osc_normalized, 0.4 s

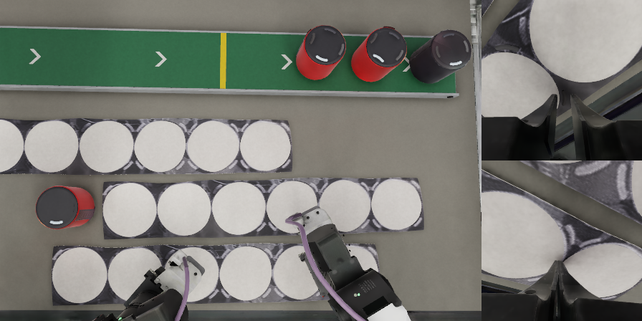R 166 -215 16, 14 5 -99, 45 -89 2, 0. L 121 120 25, 27 -23 -94, -65 -76 0, 17. Camera 303 -12 878, 10 -3 -99, 1 -100 3

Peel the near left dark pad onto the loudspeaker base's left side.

[0.000, 0.000, 0.000, 0.000, 0.000, 0.000, 1.00, 0.001, 0.002, -0.002, 0.000, 0.000, 0.000, 0.61]
